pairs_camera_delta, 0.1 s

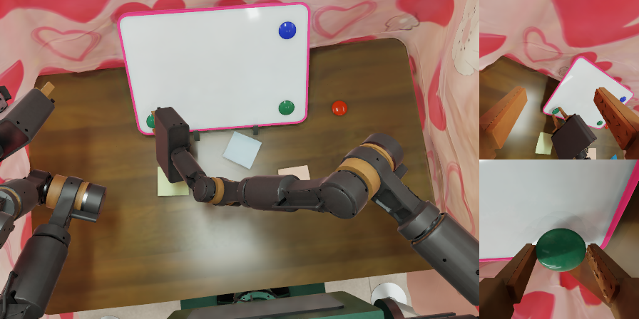R -197 -86 1079, -46 -52 72, -6 83 55, 39. L -351 -109 791, 11 -63 77, 82 -38 -43, 53. Camera 1132, 0 -17 -98

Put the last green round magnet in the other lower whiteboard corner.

R: position x=+0 y=+0 z=+0 rotation rx=-0.1 ry=+0.1 rz=+0.0 grip=-3 | L: grip=-1
